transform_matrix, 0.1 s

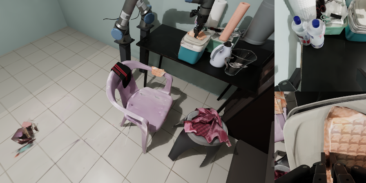R 678 -85 228, 0 0 -100, 15 99 0, 9. L 382 260 433, 50 -1 -87, -3 -100 0, 88. Camera 899 -1224 802, -36 51 -78, 81 58 1
right matrix: -0.989 0.151 -0.005 0.678 0.151 0.989 -0.003 -0.085 0.004 -0.003 -1.000 0.228; gripper: 0.009
left matrix: 0.865 -0.025 0.501 0.382 -0.023 -1.000 -0.012 0.260 0.502 -0.001 -0.865 0.433; gripper: 0.088

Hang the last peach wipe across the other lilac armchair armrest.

right matrix: -0.989 0.151 -0.006 0.678 0.151 0.989 -0.003 -0.084 0.005 -0.004 -1.000 0.231; gripper: 0.000
